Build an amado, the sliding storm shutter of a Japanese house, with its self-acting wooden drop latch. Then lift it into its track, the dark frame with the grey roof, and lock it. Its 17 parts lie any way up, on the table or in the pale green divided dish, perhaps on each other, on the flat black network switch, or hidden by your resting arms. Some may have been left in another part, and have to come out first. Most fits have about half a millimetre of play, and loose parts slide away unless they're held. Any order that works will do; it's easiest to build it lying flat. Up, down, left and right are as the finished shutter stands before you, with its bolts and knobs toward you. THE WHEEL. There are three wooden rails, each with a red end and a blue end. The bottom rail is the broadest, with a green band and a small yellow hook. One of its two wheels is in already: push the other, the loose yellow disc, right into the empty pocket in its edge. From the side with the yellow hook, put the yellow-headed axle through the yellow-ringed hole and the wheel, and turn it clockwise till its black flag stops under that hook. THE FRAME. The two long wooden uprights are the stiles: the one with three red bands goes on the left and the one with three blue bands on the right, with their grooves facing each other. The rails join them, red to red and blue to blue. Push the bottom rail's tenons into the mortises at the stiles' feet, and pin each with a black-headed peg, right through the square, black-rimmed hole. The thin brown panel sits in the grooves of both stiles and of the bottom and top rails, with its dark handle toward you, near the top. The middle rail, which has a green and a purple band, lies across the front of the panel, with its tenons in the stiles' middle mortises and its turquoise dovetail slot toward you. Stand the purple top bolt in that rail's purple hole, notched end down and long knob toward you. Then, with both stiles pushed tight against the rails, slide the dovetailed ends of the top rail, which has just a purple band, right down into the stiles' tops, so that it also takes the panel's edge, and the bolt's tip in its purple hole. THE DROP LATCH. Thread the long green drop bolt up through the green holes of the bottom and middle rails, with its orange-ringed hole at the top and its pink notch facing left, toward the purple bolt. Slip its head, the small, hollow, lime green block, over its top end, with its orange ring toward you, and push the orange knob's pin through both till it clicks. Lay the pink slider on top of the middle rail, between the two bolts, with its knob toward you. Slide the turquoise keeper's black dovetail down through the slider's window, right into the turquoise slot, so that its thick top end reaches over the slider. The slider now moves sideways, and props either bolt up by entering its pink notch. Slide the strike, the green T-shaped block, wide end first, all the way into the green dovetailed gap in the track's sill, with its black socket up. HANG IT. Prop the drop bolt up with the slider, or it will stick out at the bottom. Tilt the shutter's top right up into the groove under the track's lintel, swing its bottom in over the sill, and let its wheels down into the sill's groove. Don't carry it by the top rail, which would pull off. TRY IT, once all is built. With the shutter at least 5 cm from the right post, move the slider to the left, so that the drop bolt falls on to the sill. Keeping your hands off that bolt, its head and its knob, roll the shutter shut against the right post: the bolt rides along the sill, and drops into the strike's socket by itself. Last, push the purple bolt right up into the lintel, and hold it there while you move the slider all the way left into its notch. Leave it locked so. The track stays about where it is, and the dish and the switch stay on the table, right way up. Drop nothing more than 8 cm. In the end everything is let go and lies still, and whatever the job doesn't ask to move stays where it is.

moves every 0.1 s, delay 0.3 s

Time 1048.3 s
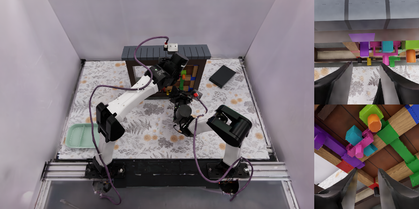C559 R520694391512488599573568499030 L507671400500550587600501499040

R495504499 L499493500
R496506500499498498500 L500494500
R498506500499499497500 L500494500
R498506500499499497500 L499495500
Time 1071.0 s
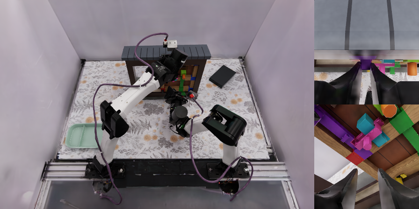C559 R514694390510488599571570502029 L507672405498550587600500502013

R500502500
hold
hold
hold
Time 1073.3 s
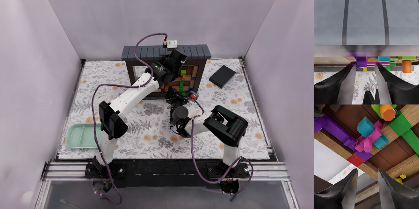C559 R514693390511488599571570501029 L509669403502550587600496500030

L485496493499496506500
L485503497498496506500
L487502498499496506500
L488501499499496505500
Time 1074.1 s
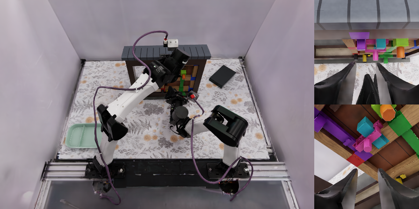C559 R514693390511488599571570501029 L508663397501550587600497500030

L501504502
L503509502
L504510502
L504508502
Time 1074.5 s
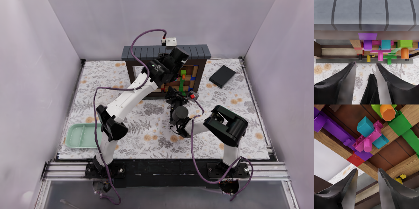C559 R514693390511488599571570501029 L506661396499549587600499502030

L502504501
hold
L501497499
L501497499
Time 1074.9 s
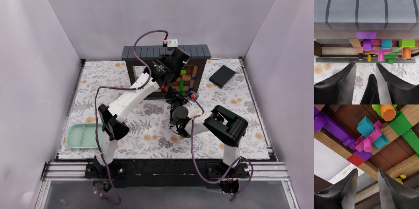C559 R514693390510488599571570501029 L507664397497551586600501503030

L500497499
L500497500
L500497500
L501497499
L501497499
L500497499
L500497500
R519504490493500486500 L487504493498501500500
R539507479487499473500 L474511487496500502500
R557509469479498462500 L460518479493500503500
R565507466475497459500 L452515478493500502500
R567517466468495457500 L449515479493499501500
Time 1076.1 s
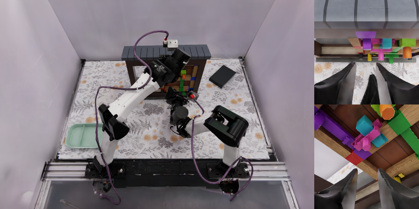C559 R516694388509490599575567500029 L506666396497552585600502502030

R568537463460493454500 L448520479492500501500
R571552459451490455500 L451525478491501501500
R576555454445489458500 L453529478490502502500
R582545449442487467500 L454529478490502502500
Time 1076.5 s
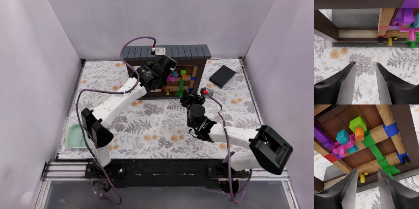C559 R534686379506502600589544494029 L491671388494559580600506504030

R585536443441486475500 L455528478491503501500
R584535437440484485500 L455529478491503501500
R575537433440482495500 L454529477491503500500
R539533446454483500500 L455529477491504500500
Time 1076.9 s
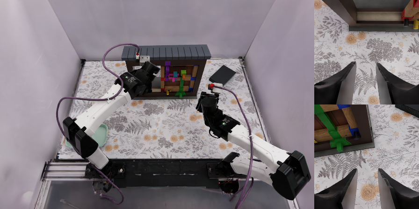C559 R555694372507539592599511488029 L474678380491566574600508505030

R508524462470483503500 L455530477491504499500
R487514479484484502500 L453532476491505499500
R489503491493490501500 L452533475492505498500
R495499499498495500500 L449535473492506497500
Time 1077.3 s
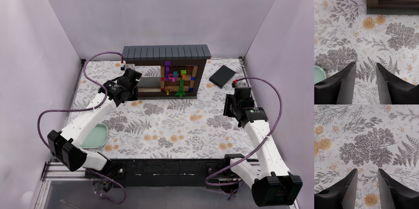C559 R581700358508577563599499488029 L458684372491572568600507506030

R498497503 L448536472492507496500
R500496504 L446538471493508495500
R501497504 L446539471493510495500
R501498503 L468530481495511496500
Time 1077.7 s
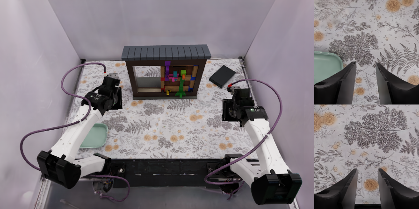C559 R578703353500583555600502499029 L440692364491578562600505508030

L490519492497513497500
L508512502499514498500
L510511503499511498500
L507511502499507499500
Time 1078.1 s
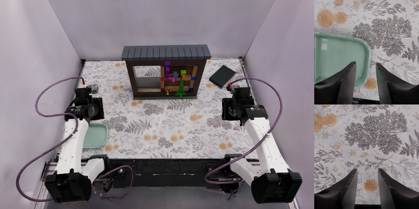C559 R578702354499583556600501500029 L421700354492581558599501512030

L505511501498505499500
L503509501498503499500
L502505501
L501502501
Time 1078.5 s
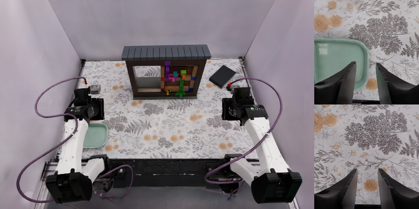C559 R578702354499583556600501500029 L422701355498581559600500504030

hold
hold
hold
hold
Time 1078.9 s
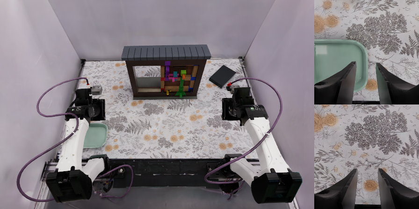C559 R578702354499583556600501500030 L423703355500582557600499501030

hold
hold
hold
hold
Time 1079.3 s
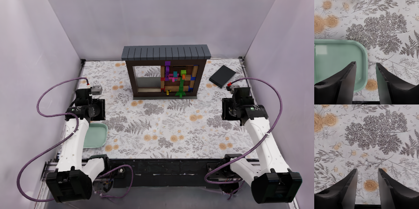C559 R578702354499583556600501500030 L423703355500582558600499501030

hold
hold
hold
hold
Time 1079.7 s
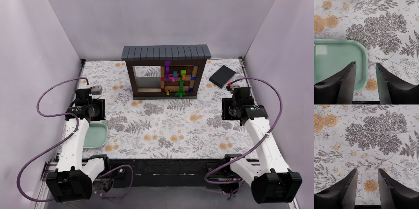C559 R578702354499583556600501500030 L423703355500582558600499501030

hold
hold
hold
hold
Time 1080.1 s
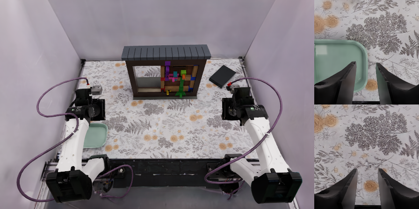C559 R578702354499583556600501500030 L423703355500582558600499501030

done
